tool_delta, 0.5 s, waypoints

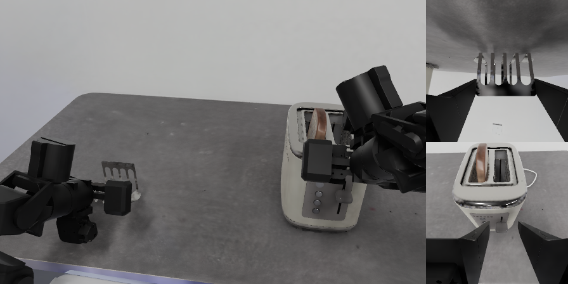R 233 362 521, 10 66 74, 99 2 -15, 40. L -222 473 626, 26 47 84, -96 8 25, 79. Camera 547, 0 50 86, 100 0 0

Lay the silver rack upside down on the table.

R500500500500500500499 L466518515502484478497
